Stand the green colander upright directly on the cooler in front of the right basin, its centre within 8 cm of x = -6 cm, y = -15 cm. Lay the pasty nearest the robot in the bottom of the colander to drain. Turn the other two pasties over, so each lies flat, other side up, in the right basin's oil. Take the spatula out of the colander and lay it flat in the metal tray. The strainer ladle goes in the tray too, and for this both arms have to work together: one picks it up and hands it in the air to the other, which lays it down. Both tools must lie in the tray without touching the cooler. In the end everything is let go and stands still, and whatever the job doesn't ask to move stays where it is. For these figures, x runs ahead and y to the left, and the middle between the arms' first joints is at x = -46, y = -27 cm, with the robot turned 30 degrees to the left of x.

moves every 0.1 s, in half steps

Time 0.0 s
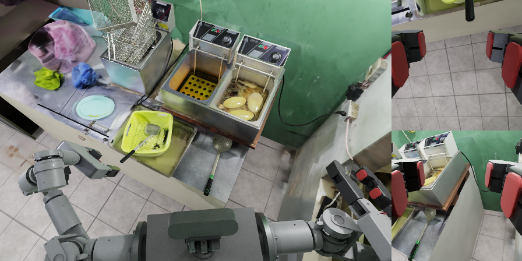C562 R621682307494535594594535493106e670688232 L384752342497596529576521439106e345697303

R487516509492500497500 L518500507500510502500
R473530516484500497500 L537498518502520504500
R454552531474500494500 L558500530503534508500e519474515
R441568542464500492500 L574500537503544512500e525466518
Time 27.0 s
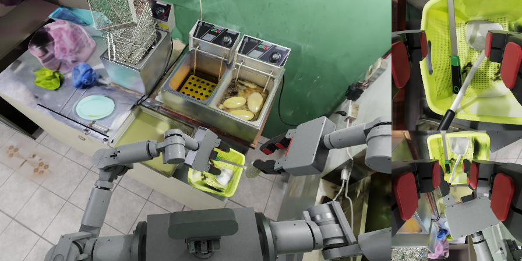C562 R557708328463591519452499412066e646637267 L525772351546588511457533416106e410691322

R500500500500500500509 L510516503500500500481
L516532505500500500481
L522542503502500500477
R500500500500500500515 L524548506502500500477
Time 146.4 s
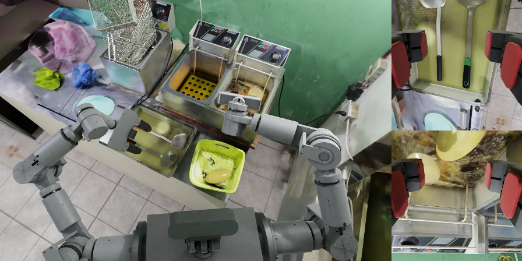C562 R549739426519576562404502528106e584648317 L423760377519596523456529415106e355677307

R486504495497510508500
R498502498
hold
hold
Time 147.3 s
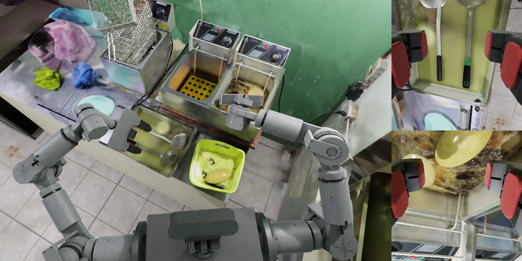C562 R549741425513580558401510507106e590649319 L423760377519596523456529415106e355677307

R510498507483440481500
R510498507485438481500
R508508506491452487500
R506520504495464492500
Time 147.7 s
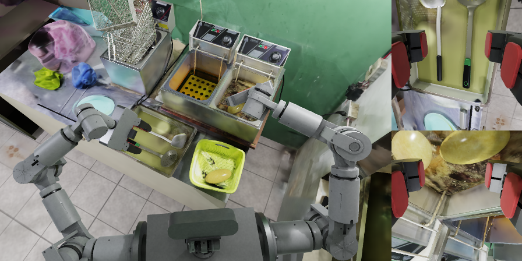C562 R551741426500584554408521468106e601650320 L423760377519596523456529415106e355677307

R502526500496482496500
R500528500
R510516495
R521506487
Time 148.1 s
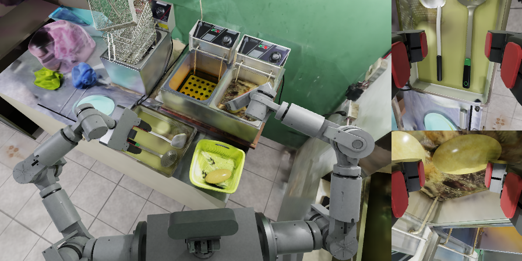C562 R551746425498585552409521463106e605651321 L423760377519596523456529415106e355677307

R531500484
R535498482
R531498486
R525500488
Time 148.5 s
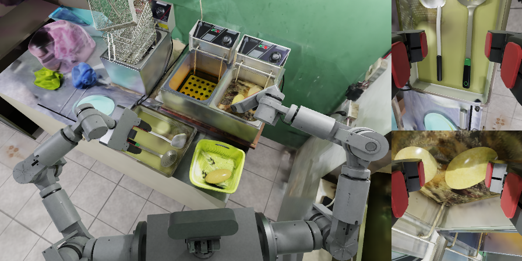C562 R558746422498585553409521463106e611649318 L423760377519596523456529415106e355677307

R510484495
R500466500
R488468499500520506500
R480474499501542512500
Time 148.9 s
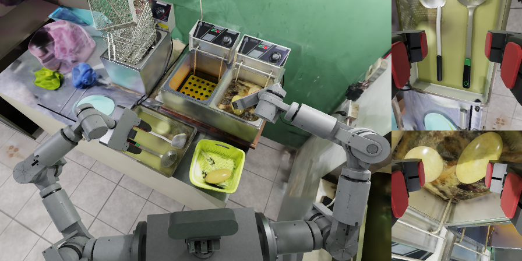C562 R558741422501585553405518473106e608648317 L423760377519596523456529415106e355677307

R474492494503556518500
R474506492505564520500
R478508493505558516500
R480508493505546512500
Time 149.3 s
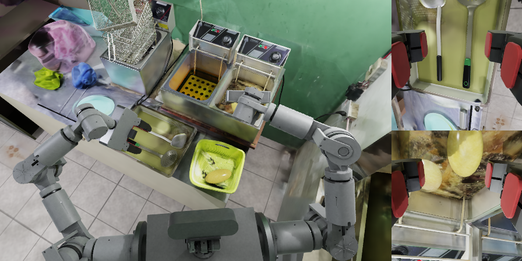C562 R553739421512584553401505515106e592647318 L423760377519596523456529415106e355677307

R488508495505534510500
R490506497505526508500
R496502500502512502500
hold
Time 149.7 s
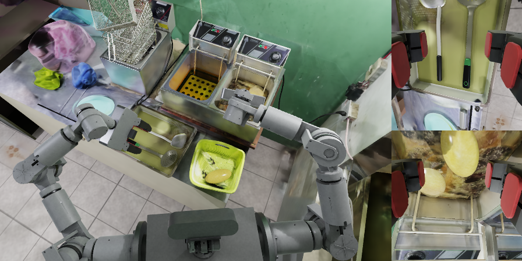C562 R552740421517583553405500530106e586649318 L423760377519596523456529415106e355677307

hold
hold
hold
R494514502500488502500
R492524503500476502500
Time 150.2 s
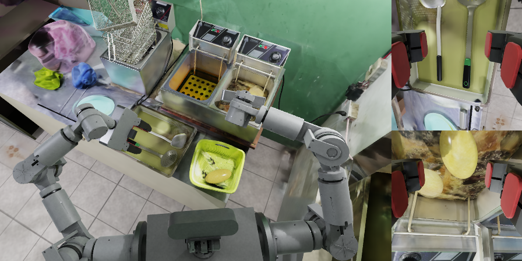C562 R551743421513583554403500524106e589649318 L423760377519596523456529415106e355677307

R492538503498470502500
R492546505500468500500
R496542504500482500500
R498534502
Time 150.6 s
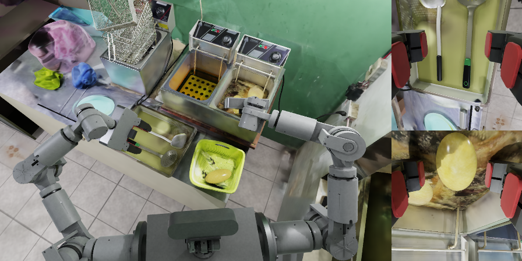C562 R550751421505584555400500509106e600649320 L423760377519596523456529415106e355677307

R498524502
R500518500
R500512500
R500508500
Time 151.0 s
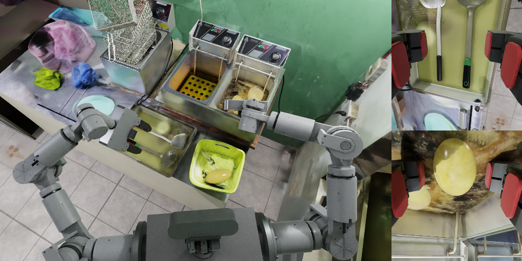C562 R550754421504584555400500508106e599650321 L423760377519596523456529415106e355677307

R500506500500500500460
R500504500500500500460
R500504500500500500460
R500502502500500500460
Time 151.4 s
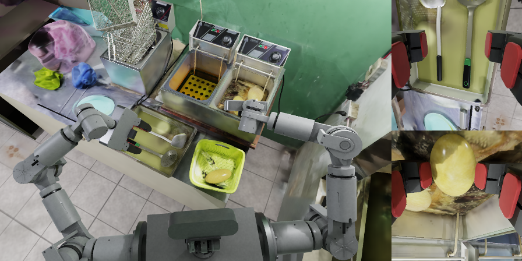C562 R550755421505584555400500508056e600651321 L423760377519596523456529415106e355677307

R500502502500500500460
R500502500500500500460
R500502500500500500463
R500500500502500500463
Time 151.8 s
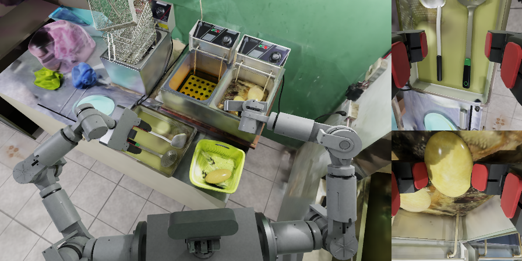C562 R550756421504584555400500508047e600651321 L423760377519596523456529415106e355677307

R500494500502500500463
R500490502
R500494500
hold
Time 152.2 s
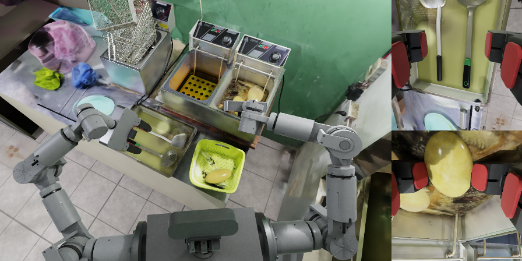C562 R549756421504584555400500508046e600651321 L423760377519596523456529415106e355677307

hold
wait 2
R500488500
R500478502
R502472502
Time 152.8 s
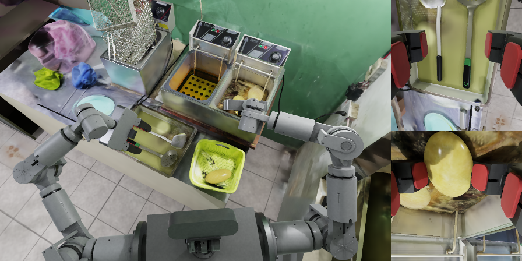C562 R549753421504584555400500508046e599650320 L423760377519596523456529415106e355677307

R502468502
R500472500
R500478500
R500490500
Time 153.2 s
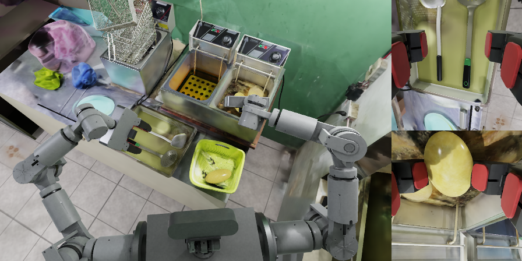C562 R550747422504583555400500508046e599649319 L423760377519596523456529415106e355677307

hold
hold
hold
R502488504501490492490
R501478508499482486490
